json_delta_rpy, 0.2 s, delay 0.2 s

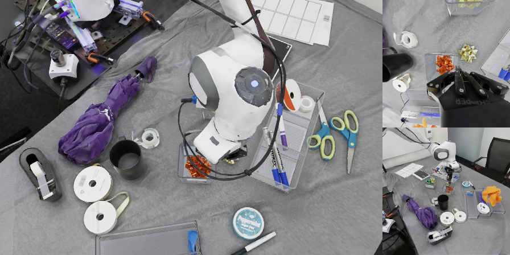R 674 -159 74, -10 -8 -99, 77 62 -12, 3. Camera 832 -431 847, -31 34 -89, 75 66 0

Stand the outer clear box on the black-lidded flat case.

{"arm": {"position": {"x": 0.5, "y": -0.1, "z": 38.3}, "grip": 0.00}}
